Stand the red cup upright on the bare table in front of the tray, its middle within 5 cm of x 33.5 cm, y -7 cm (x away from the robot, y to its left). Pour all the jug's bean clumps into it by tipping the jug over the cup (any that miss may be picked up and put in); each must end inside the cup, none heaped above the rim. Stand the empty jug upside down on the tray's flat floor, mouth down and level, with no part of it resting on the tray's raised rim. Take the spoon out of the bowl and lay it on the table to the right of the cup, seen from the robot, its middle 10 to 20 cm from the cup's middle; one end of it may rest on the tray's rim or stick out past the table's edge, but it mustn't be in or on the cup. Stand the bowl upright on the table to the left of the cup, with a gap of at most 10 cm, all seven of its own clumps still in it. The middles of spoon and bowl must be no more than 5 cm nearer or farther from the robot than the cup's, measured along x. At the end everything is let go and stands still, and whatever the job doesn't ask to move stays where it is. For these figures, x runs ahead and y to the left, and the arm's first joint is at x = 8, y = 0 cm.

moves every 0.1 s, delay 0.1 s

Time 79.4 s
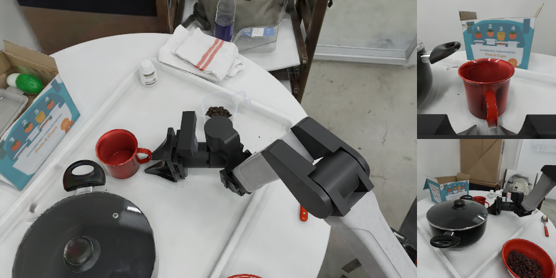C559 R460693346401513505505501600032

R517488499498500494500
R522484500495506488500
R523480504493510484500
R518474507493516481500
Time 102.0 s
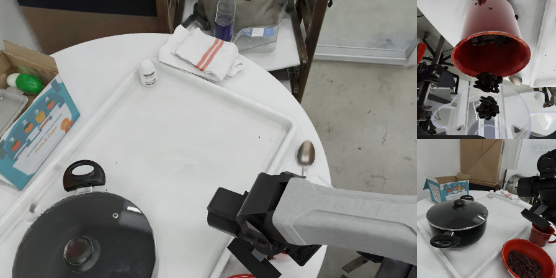C559 R549658314549575546431501572069

R491495502511496489490
R491496502510496491490
R492497502509496492490
R493499502506497494490
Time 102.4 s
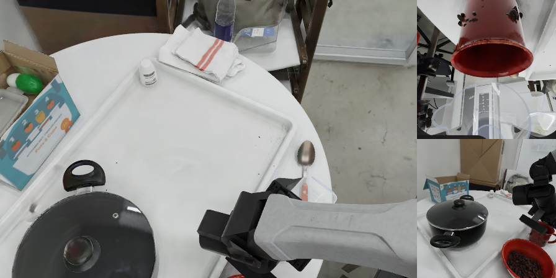C559 R547657313553565554427502568069

R494501502504498495490
R496502503502499497490
R497502503502500497490
R497502503
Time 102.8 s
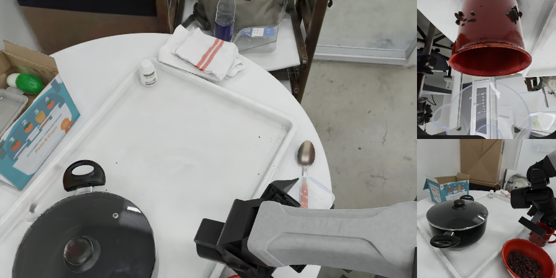C559 R546657313553562558426501567069

R497502502
R497502502
R497502502
R497500502
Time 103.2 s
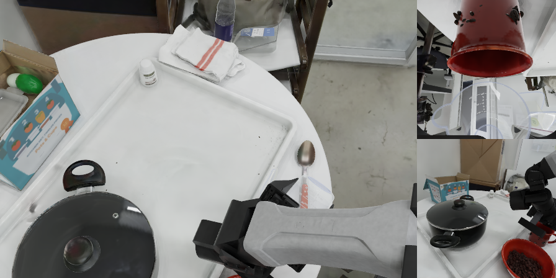C559 R545657313555560558426502567069

R498500501
hold
hold
hold
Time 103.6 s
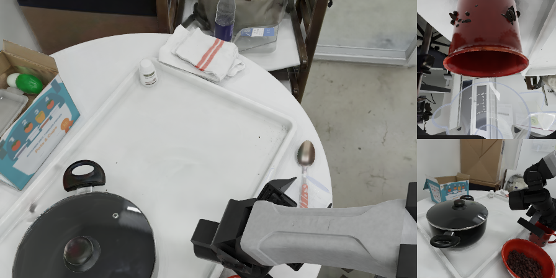C559 R545657314555560559426502567069

R498502501496500502490
R496503503492500503490
R491504508487502508490
R487505512481503513490
R482507520478507519490
R476509523476508523490
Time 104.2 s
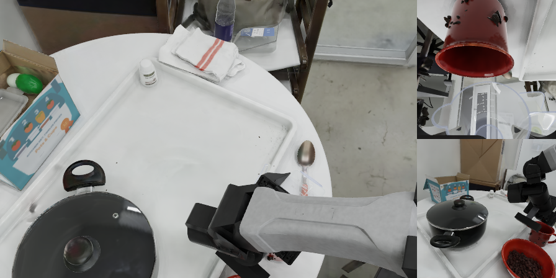C559 R542657317552568551427504569069

R467517527476510525490
R461528528476510525490
R457541529476512523490
R454546529476513523490
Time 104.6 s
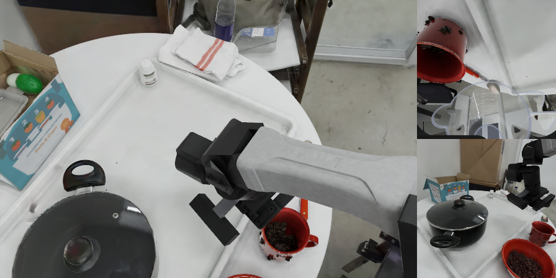C559 R532660328538587532436500577069

R452547532479513523490
R452544534482512522490
R461544530487508517490
R468546526492505511490
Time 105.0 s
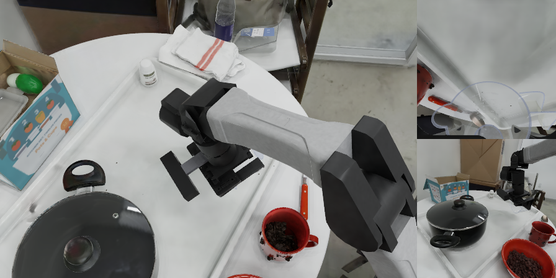C559 R517674341522597513448500585069

R481541514494502506490
R488536507496501504490
R496523502497501503490
R497514502498501503490
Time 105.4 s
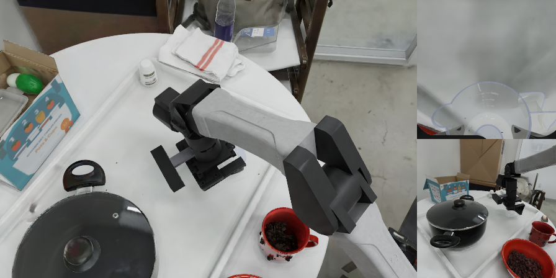C559 R511686346519598508450503586069

R498509502498501504490
R499508501498501503490
R499508501498501503514
R500508501498501503506
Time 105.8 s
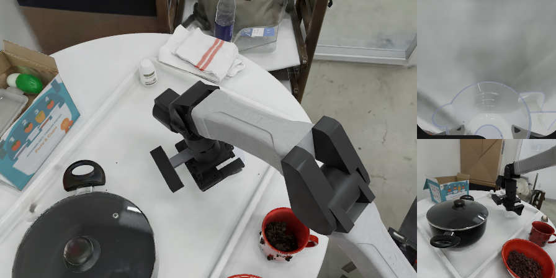C559 R510687346518598508450502586069

R500508501498501502506
R501508500498501502500
R501507500
R502506500
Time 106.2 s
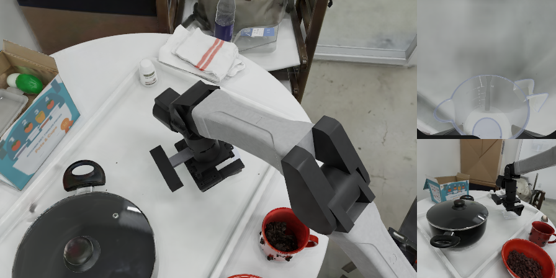C559 R510687347517598508450502587074

R502504499
R498504498497499504500
R493504497495498508500
R490502498492497515500
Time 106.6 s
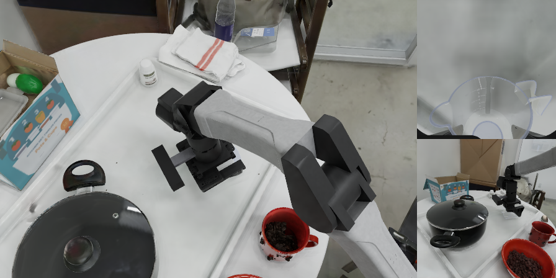C559 R510690346515599505451503587074

R489497500490497522500
R489490500488497528500
R487481502488497533500
R485476503488497535500
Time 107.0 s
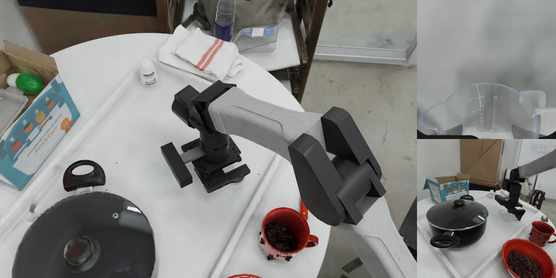C559 R511695344498600491451507587075

R484475502488497535500
R483474501488497535500
R484474500488496536500
R485474500489497535500
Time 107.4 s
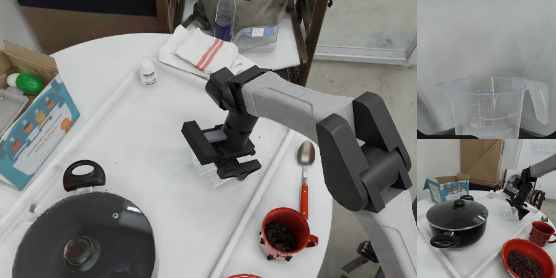C559 R511694345469592475451507587075

R487473500490497534500
R488475501492498529500
R490478501494498524500
R493484499495498516500
